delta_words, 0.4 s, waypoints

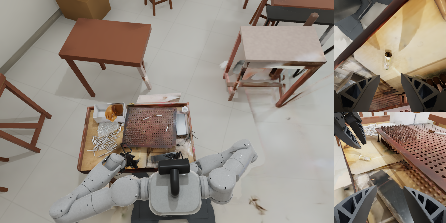R -55 1316 318, -77 47 43, 49 -1 87, 43. L -248 1322 325, 33 89 32, -78 6 63, 43. Camera 1379, -2 89 46, 100 2 0

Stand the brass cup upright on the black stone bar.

R right 0 tipaway 0 close 1 L right 2 down 7 near 6 tipaway 1 cw 11 tipleft 4 close 1
